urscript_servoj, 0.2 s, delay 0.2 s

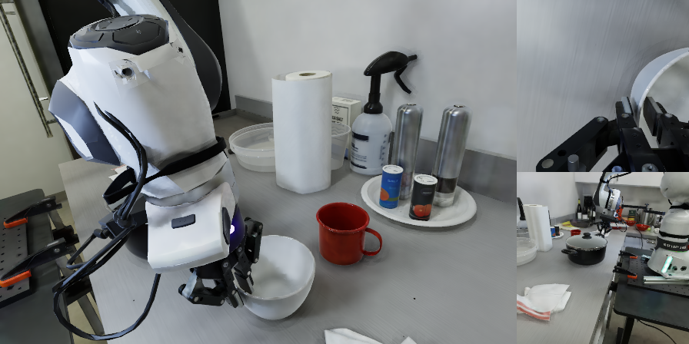R joints -39 30 -6 -126 37 160 -3, 395 -401 69, 21 5 -98, 95 22 21, 19. Camera 262 -668 396, 50 74 -44, 80 -59 -9
servoj([-0.6853, 0.5196, -0.1089, -2.2020, 0.6536, 2.7874, -0.0468])
rq_move(200)

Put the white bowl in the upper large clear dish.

servoj([-0.6995, 0.5359, -0.0978, -2.1838, 0.6602, 2.7859, -0.0596])
rq_move(255)
